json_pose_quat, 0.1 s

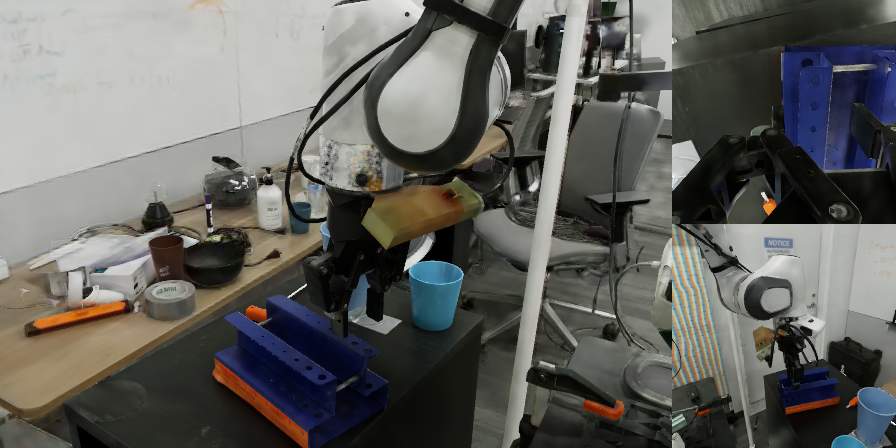R 405 32 114, 2 -2 -100, 26 97 -1, 52. Camera 81 565 475, 51 -78 -36, -83 -55 0
{"arm": {"position": [0.405, 0.032, 0.114], "rotation": [0.012, 0.129, 0.991, -0.009], "gripper": 0.052}}

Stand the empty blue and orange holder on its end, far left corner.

{"arm": {"position": [0.411, 0.035, 0.116], "rotation": [0.018, 0.130, 0.991, -0.003]}}
